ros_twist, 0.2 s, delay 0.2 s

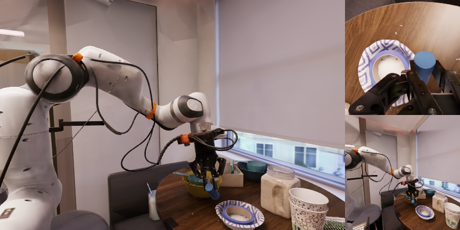R 508 -70 112, -12 -40 -91, -53 80 -28, 29. Camera 132 -539 392, 45 89 -6, 89 -45 -1

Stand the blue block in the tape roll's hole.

twist: {linear: {x: 0.080, y: -0.082, z: -0.011}, angular: {x: -0.48, y: 0.76, z: 0.57}}
gripper: {position: 0.000}
